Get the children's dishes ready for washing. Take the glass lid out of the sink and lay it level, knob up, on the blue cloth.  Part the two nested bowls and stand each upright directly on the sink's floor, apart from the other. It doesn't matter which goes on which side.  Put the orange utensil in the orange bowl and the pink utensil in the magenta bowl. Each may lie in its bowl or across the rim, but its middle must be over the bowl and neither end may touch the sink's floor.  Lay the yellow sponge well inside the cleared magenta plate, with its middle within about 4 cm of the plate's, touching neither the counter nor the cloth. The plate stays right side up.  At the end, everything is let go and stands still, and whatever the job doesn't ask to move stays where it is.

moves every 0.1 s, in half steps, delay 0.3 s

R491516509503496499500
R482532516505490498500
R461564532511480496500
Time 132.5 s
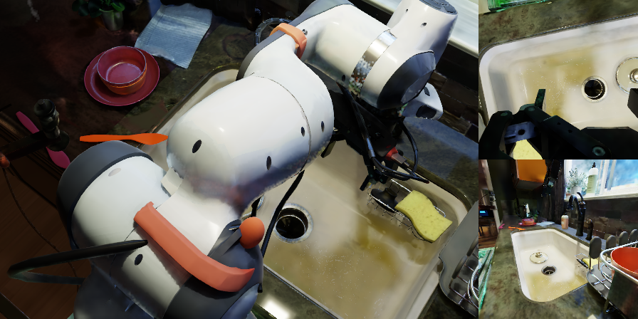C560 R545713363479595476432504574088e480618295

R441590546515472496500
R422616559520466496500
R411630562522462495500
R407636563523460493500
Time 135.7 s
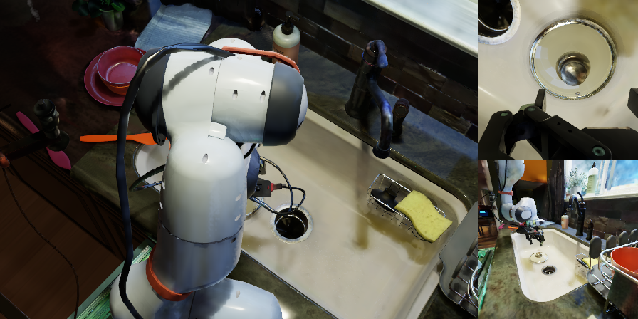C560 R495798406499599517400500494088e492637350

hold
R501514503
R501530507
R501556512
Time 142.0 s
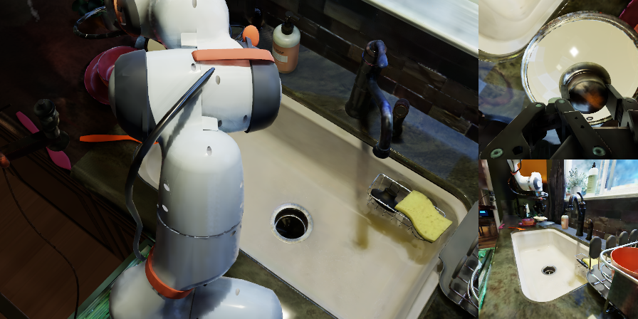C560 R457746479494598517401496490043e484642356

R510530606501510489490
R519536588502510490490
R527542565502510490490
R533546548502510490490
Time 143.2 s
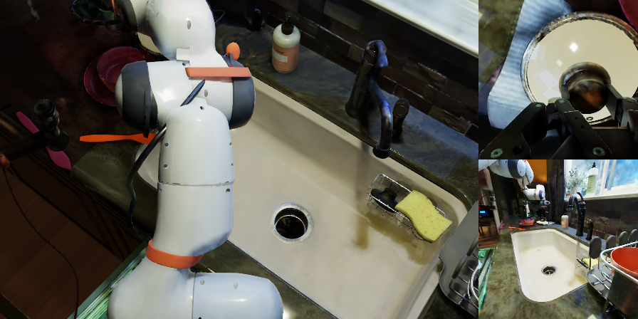C560 R448763500494599515401495491043e478671375

R535498514502508490490
R524498509501506494490
R512496503
R503496499
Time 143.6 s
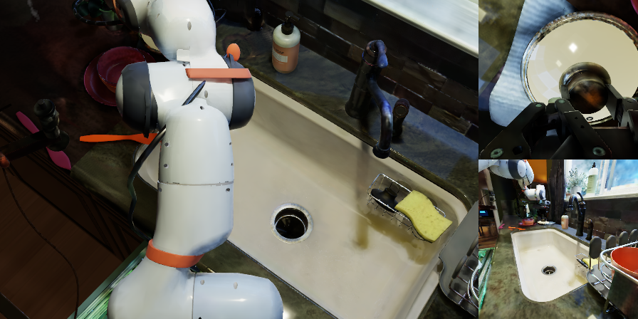C560 R451763502497598517400498493043e478672376

R499496497
R497496497
R497496497
R499496497
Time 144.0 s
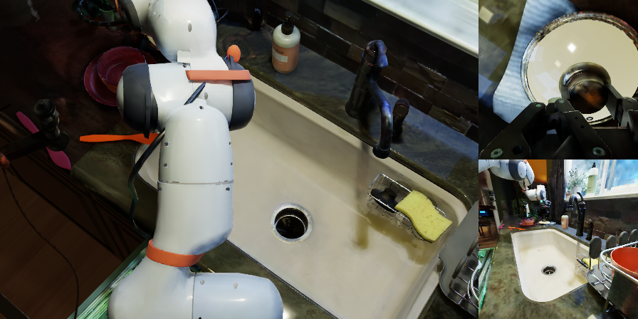C560 R453763503499599517400500495043e478673376

R499496497
R499496497
R499496497
R499496497
R499496497
R499496497
R499496497
R499496497
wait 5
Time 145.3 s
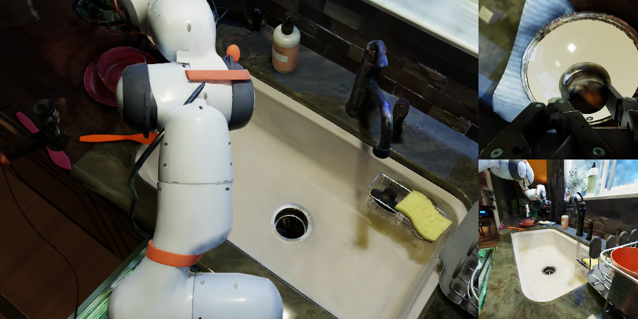C560 R453762503499599517400500494043e478673376

R506492501
R513482506
R521488512
R526496519
R526506521
R521516521
R513518519
R507518519
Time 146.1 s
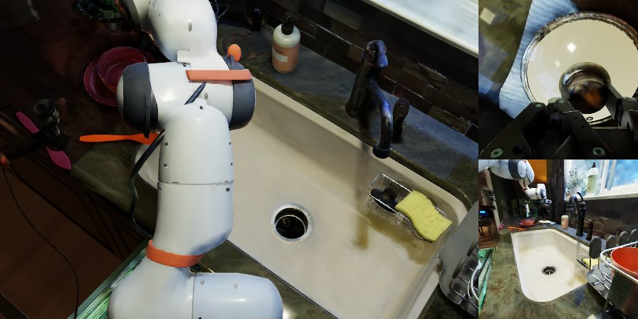C560 R455760503500599516400501495043e478673376

R502514519
R502512519
R501510521
R502508519
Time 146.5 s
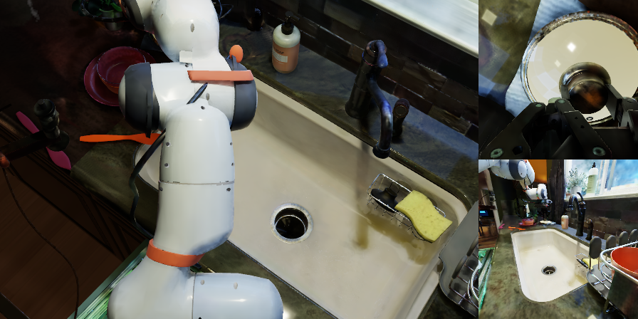C560 R457761503500599516400501496043e478673376

R501502516
R499498511
R497496505
R495496502
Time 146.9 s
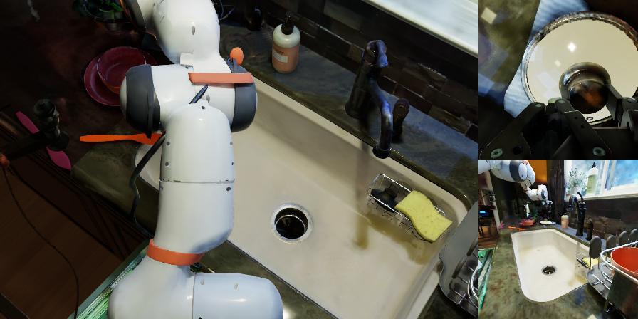C560 R457763505500599517400501494043e478675377

R494496499
R495498497
R495498497
R497498497
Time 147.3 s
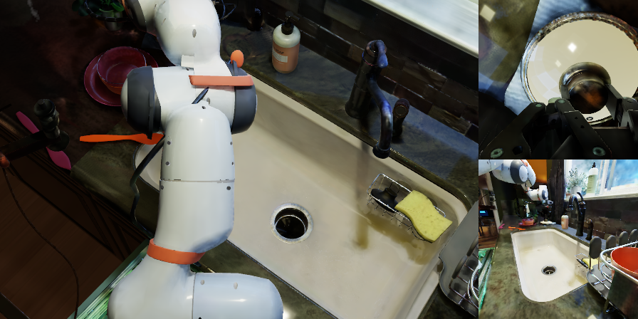C560 R458762506499599517400500494043e478677377

hold
hold
hold
hold
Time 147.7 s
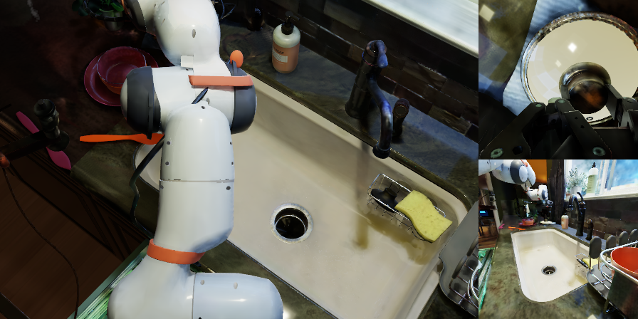C560 R457762506499599517400500494043e478677377

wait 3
R501498498500500500523
R501500498500500500523
R501500498500500500523
R502500496500500500516
R502502496498500499507
R502504496
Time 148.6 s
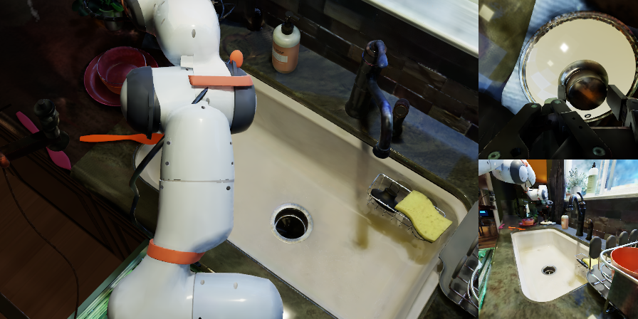C560 R457762506499598517400500494059e478677377

R502506496
R502504496
R501504498
hold
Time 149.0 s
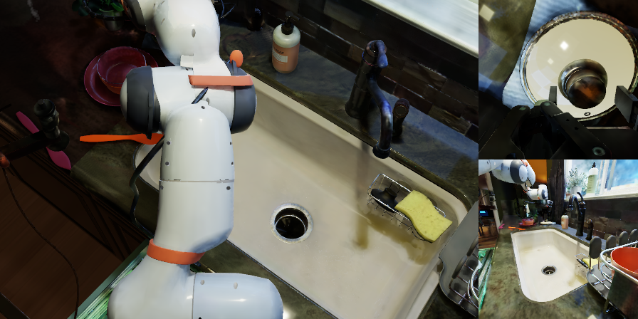C560 R457762506499599517400500494066e478677377

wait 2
R500482496499506502500
R501460494498510504500
R489424466496522509466
R479392440491530514466
R458396392488538516469
R441414351487542518479
